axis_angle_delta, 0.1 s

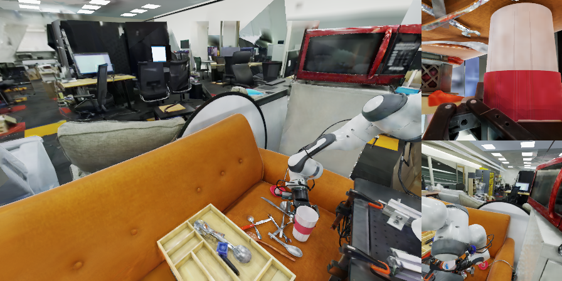R 311 -82 141, -39 82 -42, -90 -43 0, 83. Camera 335 585 903, 54 -68 -49, -79 -61 -3

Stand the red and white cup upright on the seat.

position: -0.1 0.1 0.0; rotation: -0.84 -0.52 0.17 0.2; gripper: 4.7
